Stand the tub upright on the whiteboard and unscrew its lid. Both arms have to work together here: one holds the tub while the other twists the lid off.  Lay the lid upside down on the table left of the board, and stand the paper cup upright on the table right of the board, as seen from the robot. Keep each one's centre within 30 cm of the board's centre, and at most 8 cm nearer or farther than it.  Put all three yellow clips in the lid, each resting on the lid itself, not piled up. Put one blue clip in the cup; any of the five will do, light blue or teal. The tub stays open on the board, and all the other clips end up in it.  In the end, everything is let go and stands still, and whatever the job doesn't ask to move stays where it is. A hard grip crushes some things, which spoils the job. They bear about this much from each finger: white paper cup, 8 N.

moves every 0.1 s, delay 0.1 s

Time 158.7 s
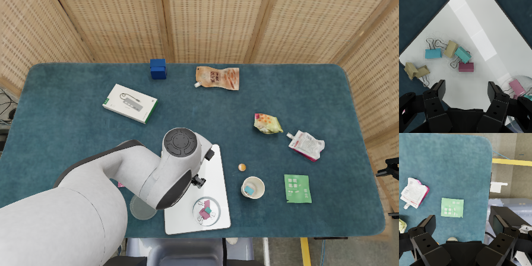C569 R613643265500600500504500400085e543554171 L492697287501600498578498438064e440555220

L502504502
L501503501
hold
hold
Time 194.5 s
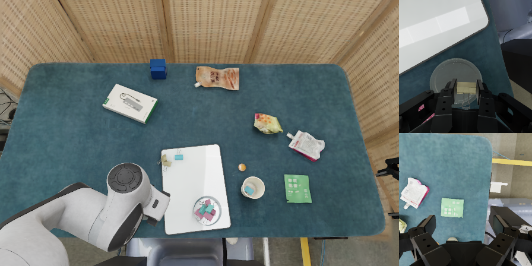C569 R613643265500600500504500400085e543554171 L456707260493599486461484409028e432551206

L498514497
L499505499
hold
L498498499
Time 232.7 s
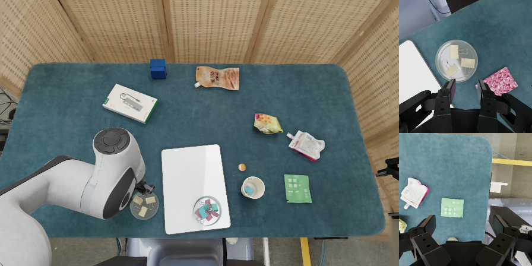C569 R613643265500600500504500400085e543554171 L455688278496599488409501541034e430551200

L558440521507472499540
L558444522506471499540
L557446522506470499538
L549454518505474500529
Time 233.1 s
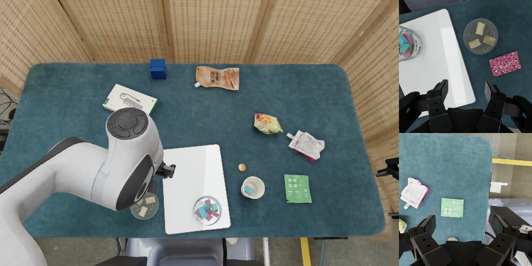C569 R613643265500600500504500400085e543554171 L472671287500600497401500516065e431551194

L541462513503478500520
L527475505501485500511
L516486501500489500500
L507494497498493501500
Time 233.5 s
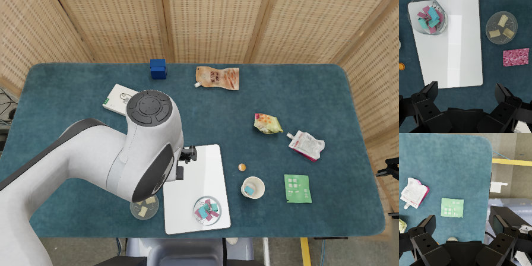C569 R613643265500600500504500400085e543554171 L482662292501600502400501500085e432551193

L504498495498495501500
L503498494498496501500
L503498494498497501500
L503497494498497501500
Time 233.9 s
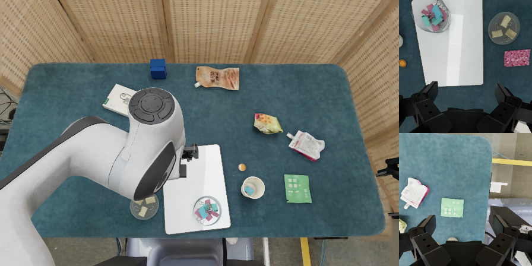C569 R613643265500600500504500400085e543554171 L482662292501600502400501498085e432551194

L503497494498497501500
L503497495
L502498496
L501499498
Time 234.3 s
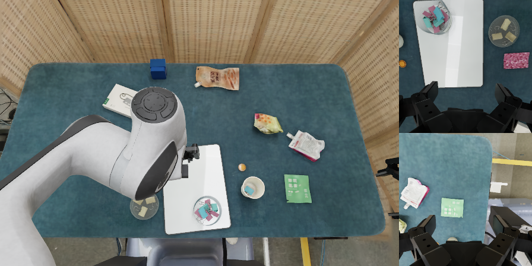C569 R613643265500600500504500400085e543554171 L482662291500600500400500496085e432551194

hold
hold
hold
hold
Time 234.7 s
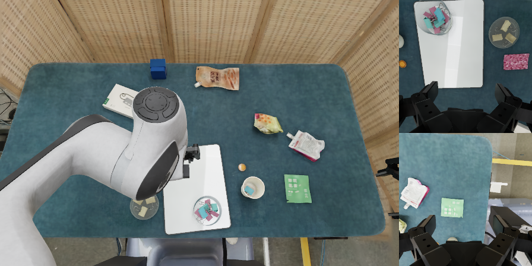C569 R613643265500600500504500400085e543554171 L483662291500600500400500496085e433551194

hold
hold
hold
hold
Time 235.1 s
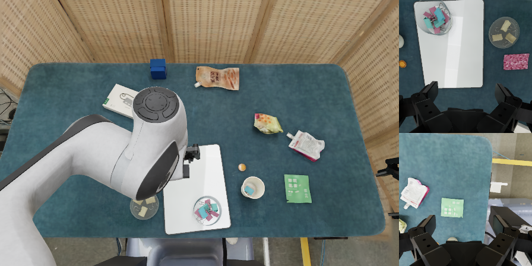C569 R613643265500600500504500400085e543554171 L483662291500600500400500496085e433551194

hold
hold
hold
hold
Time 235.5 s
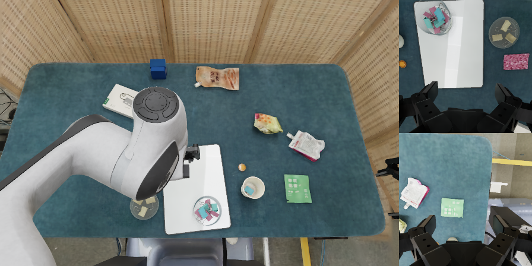C569 R613643265500600500504500400085e543554171 L483662291500600500400500496085e433551194

hold
hold
hold
hold
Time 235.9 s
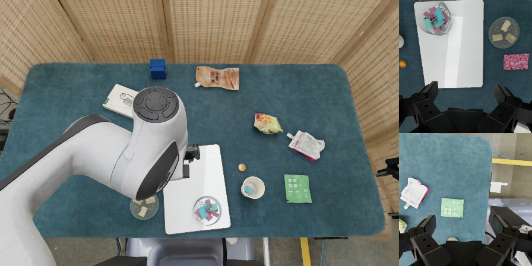C569 R613643265500600500504500400085e543554171 L483662291500600500400500496085e433551194

done
